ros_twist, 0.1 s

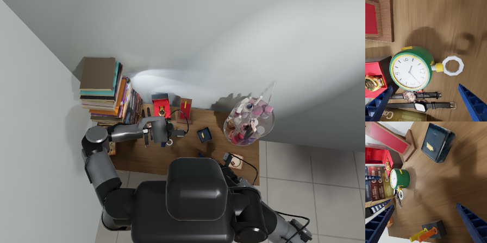R 226 -126 117, 62 47 -63, -33 -57 -75, 100. L 374 100 110, 20 -7 -98, -98 1 -20, 100. Camera 70 10 1239, 32 -1 -95, 1 -100 1

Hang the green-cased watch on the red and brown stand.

right_twist: {linear: {x: 0.000, y: 0.000, z: 0.000}, angular: {x: 0.00, y: 0.00, z: 0.00}}
right_gripper: {position: 0.101}
left_twist: {linear: {x: 0.069, y: -0.042, z: -0.040}, angular: {x: 0.98, y: 0.16, z: -1.10}}
left_gripper: {position: 0.101}
